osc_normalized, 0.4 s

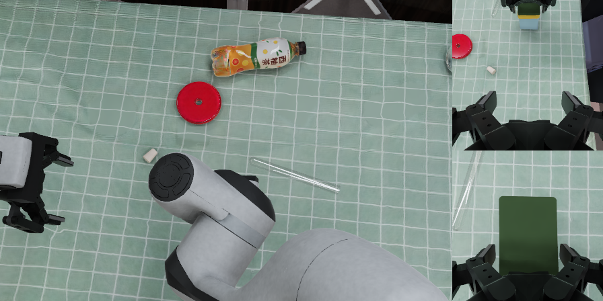R 371 32 83, 0 -26 -97, -100 -4 1, 85. L 360 306 251, 2 -41 -91, -100 -3 0, 85. Camera 217 26 1088, 27 3 -96, 11 -99 0

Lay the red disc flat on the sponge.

[0.027, 0.051, 0.122, 0.000, 0.000, 0.000, -1.00, -0.066, 0.229, 0.010, 0.403, 0.012, 0.006, -1.00]
